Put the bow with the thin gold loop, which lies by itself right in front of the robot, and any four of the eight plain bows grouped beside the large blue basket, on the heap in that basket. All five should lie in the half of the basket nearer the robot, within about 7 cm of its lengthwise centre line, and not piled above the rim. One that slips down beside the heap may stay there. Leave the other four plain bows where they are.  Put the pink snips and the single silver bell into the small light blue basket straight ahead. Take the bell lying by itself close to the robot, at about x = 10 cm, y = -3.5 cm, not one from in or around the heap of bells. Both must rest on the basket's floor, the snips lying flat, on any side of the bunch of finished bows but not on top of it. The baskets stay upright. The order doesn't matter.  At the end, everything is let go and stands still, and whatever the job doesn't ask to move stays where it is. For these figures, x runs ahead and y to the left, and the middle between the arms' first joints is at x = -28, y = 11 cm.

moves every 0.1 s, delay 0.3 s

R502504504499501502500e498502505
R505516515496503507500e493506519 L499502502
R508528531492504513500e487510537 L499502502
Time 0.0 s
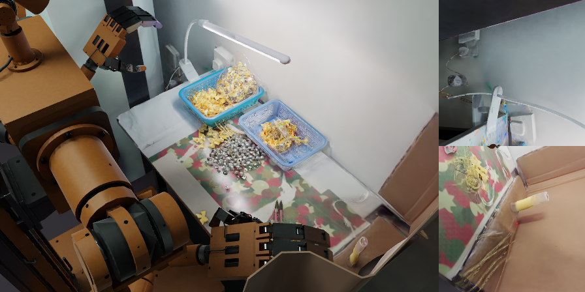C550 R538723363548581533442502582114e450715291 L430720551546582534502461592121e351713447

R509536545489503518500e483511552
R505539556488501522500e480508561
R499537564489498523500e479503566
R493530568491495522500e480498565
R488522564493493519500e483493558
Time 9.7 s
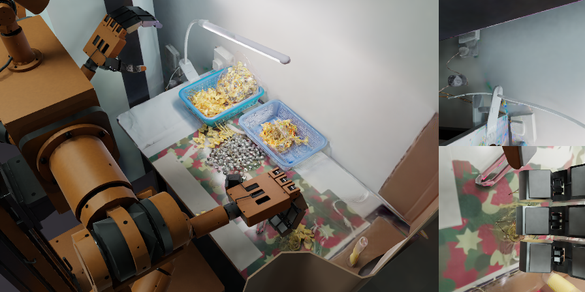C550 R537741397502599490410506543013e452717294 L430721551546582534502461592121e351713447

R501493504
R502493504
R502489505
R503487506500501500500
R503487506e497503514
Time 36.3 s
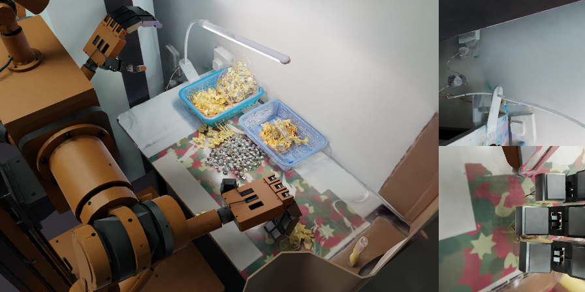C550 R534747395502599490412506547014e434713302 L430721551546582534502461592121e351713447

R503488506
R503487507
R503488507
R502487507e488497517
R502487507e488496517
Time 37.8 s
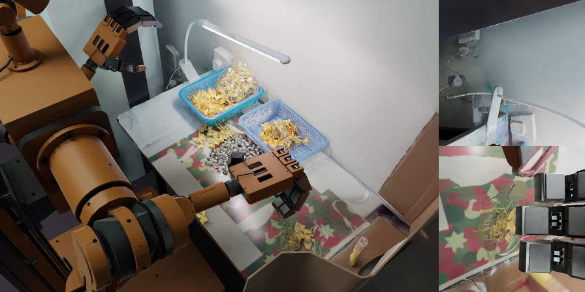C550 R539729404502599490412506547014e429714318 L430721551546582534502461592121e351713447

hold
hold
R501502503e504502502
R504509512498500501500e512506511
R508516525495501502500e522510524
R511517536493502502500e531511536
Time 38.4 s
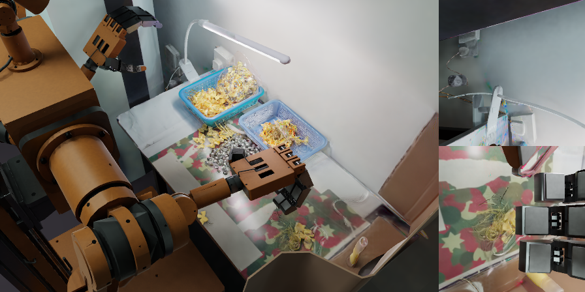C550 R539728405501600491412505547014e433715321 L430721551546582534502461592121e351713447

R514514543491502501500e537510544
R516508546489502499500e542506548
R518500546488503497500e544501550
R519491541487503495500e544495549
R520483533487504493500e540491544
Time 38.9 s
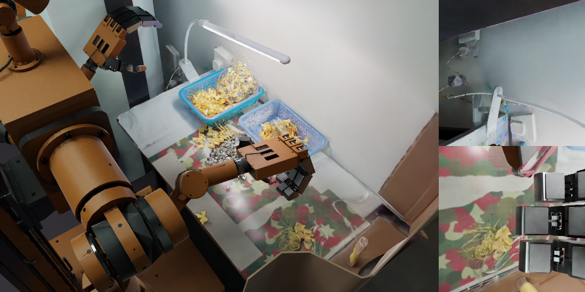C550 R545736423498597476413511549014e447718336 L430721551546582534502461592121e351713447

R518479525489504492500e533489537
R515479517492504493500e525489528
R510486509495503496500e515493517
R504493504e506497507
hold
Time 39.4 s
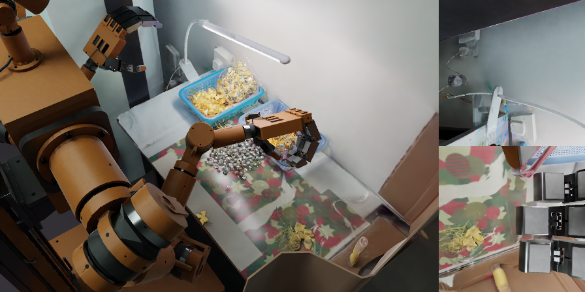C550 R555730438506589456419530550014e465716356 L430721551546582534502461592121e351713447

hold
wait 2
R500502502e501500500
R500506509499499500500e504497505
R499512517498499501500e508494512
R500514522497500501500e511490518
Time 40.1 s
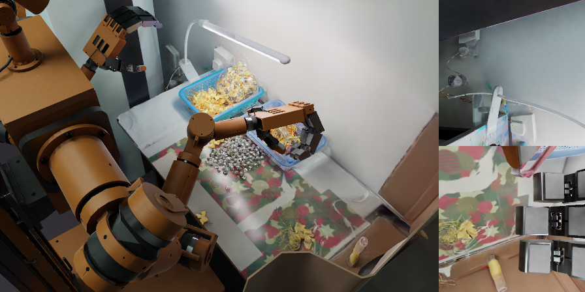C550 R556728439507588454420533551014e469713361 L430721551546582534502461592121e351713447

R502514524495500500500e513486522
R504513522494500499500e514484524
R507511519495501498500e514483523
R510509514495502498500e513481523
R512504508495503497500e512482521
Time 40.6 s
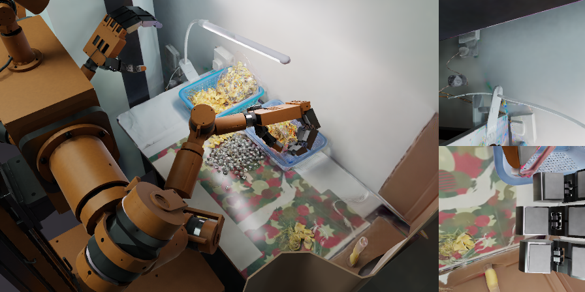C550 R557736450506585448419535548014e474708369 L430721551546582534502461592121e351713447

R512501504495503496500e510483518
R511499502496503497500e507487514
R507498501e504491509
R503498501e501497502
hold
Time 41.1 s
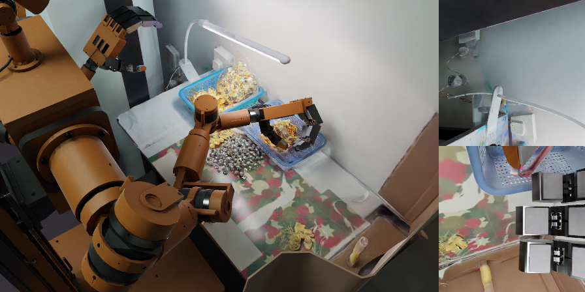C550 R562739453507580440424543549014e479701378 L430721551546582534502461592121e351713447

hold
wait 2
R500506500
R500512500
R500514499
R500514499499500499500
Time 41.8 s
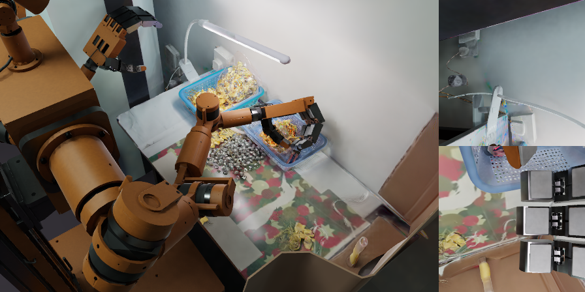C550 R563739454507580440424543549014e480699380 L430721551546582534502461592121e351713447

R500514500
R500507500
R500501500500500499521
R500500500500500500521
R501500500500500500505
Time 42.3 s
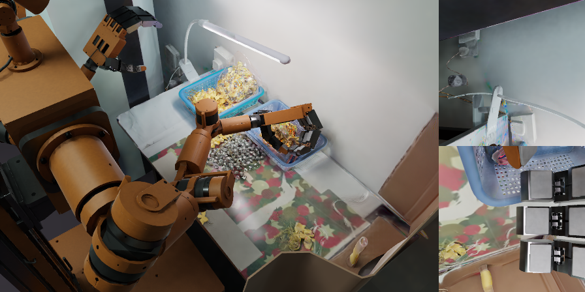C550 R563746453507580440424543549014e480698381 L430721551546582534502461592121e351713447

hold
hold
hold
hold
hold
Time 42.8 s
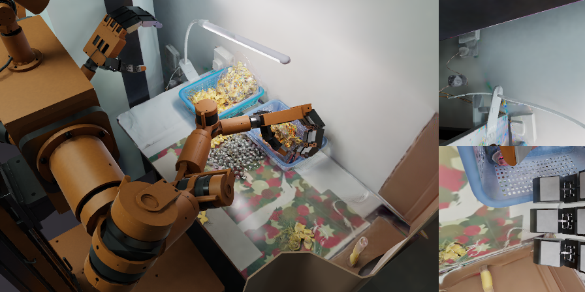C550 R563746454508579440425544549033e481698381 L430721551546582534502461592121e351713447

R500494500
R500488500
R500486500
R500488500
R499489498500500500505
R498488497500500500505e509505493
R498488497e511504493
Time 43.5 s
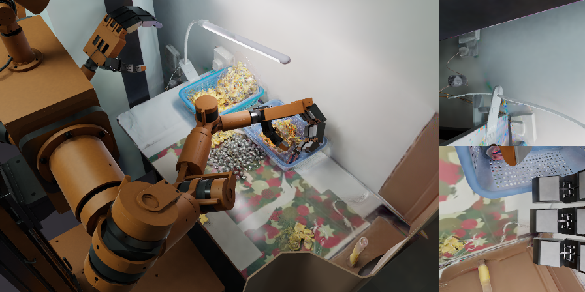C550 R563739454509579440425545548036e482699379 L430721551546582534502461592121e351713447

R499488497
R499486497
R498487497
R498492498
R500497499
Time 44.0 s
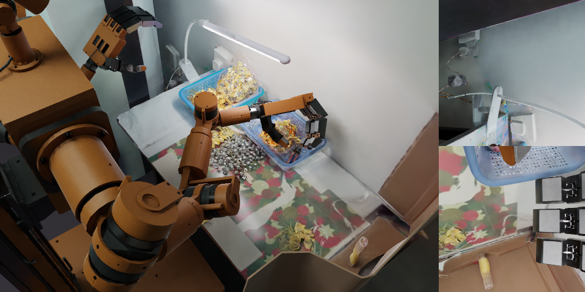C550 R562732453509579440425545548038e485700377 L430721551546582534502461592121e351713447

R500500500e506499499
Re506499499
hold
hold
hold
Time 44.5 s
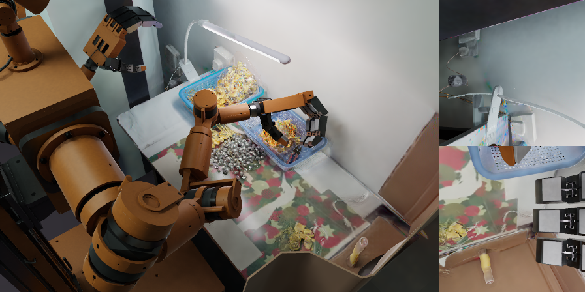C550 R561732452508580440424544548038e485701376 L430721551546582534502461592121e351713447

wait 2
R497502500500499501500e499502498
R489505502502497502500e494507494
R478509504503495503500e488513489
R467512504504493505500e481517484
R460510501505492506500e475521478
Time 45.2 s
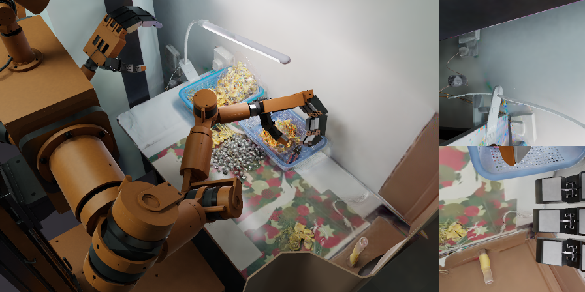C550 R560731453509580441423543548038e484703374 L430721551546582534502461592121e351713447

R457507497507492506500e470522473
R457502492508493506500e466521470
R460496485509494506500e463519467
R464490478509496505500e461517465
R470486471508498504500e460513464
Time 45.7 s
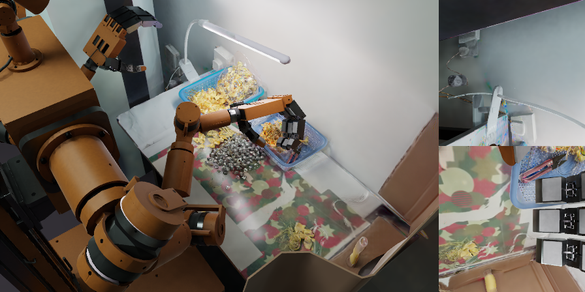C550 R540735453508587451414530540038e471712363 L430721551546582534502461592121e351713447

R477482467508499502500e461509465
R484480464508500501500e463505466
R489480464506501501500e467502470
R492482468505502500500e473499476
R495486475503502500500e480499482
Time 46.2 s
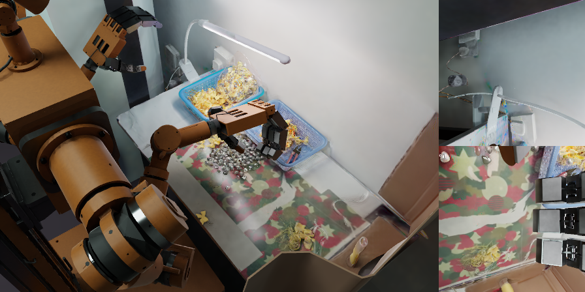C550 R525725436505594467411519541038e451718346 L430721551546582534502461592121e351713447

R498492485e488499490
R499497495e495499496
hold
hold
hold
